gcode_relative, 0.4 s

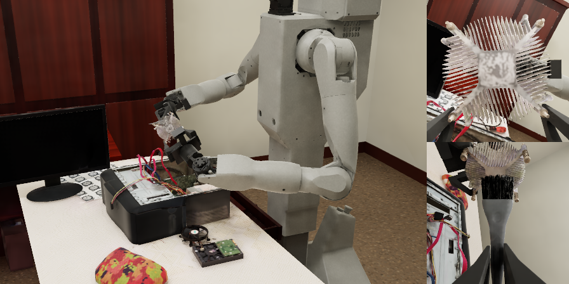R 521 -131 329, 45 89 -10, 45 -13 88, 13. L 508 9 304, 19 -95 24, -90 -7 44, 82. Base. Head 0 48. Camera 931 1581 881, -32 -88 -34, -94 34 0

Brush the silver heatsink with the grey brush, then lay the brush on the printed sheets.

T1 G91 G1 X-0.1 Y12.8 Z1.2 A0.0 B0.1 C0.1 S0.0
T2 G91 G1 X0.0 Y0.0 Z0.0 A0.0 B0.0 C0.0 S69.9
